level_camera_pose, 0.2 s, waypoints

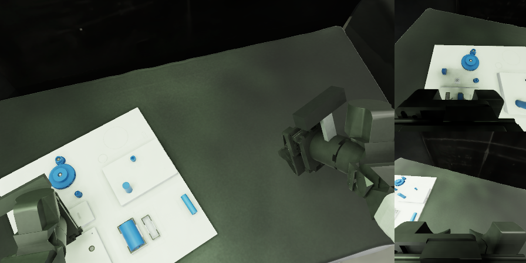R 195 620 258, -47 64 61, 80 0 60, 48. L -291 721 116, -36 78 52, 83 3 55, 23. Camera 754, 0 90 43, 100 0 0
R549655315453564561580500560048 L427680279464578552583503555023

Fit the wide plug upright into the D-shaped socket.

R549655315453564561580500560047 L428678281465576555584500554023
